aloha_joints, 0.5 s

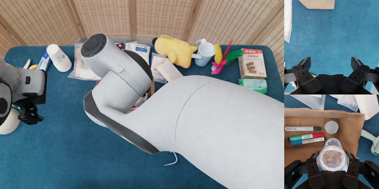R joints 23 6 16 -128 -17 124 -5, 412 23 187, 1 -26 -97, 15 -95 26, 53. L joints 3 -32 11 -158 6 126 45, 341 330 249, 1 -2 -100, -99 -14 -1, 85. Camera 151 -7 872, 36 0 -93, 3 -100 1
[0.051, -0.563, 0.198, -2.758, 0.107, 2.202, 0.793, 1.00, 0.397, 0.107, 0.276, -2.237, -0.288, 2.159, -0.086, 0.62]

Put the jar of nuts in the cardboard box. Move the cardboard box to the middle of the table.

[0.087, -0.555, 0.232, -2.736, 0.154, 2.183, 0.848, 1.00, 0.389, 0.201, 0.240, -2.319, -0.403, 2.343, 0.000, 0.15]
